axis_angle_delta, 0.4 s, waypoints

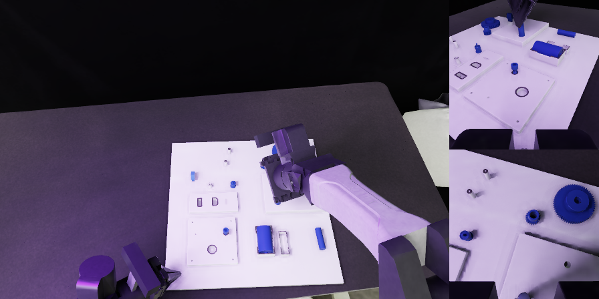R 395 -159 56, 51 11 -85, 22 -98 0, 13. L 248 89 16, 46 -81 -38, -87 -49 -2, 0. Camera 14 7 814, 57 -6 -82, -11 -99 0

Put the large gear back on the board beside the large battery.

right position: -0.3 0.1 -0.4; rotation: 0.25 -0.97 0.02 4.7; gripper: 0.0
left position: -0.5 0.3 -0.8; rotation: 0.41 0.89 0.21 2.4
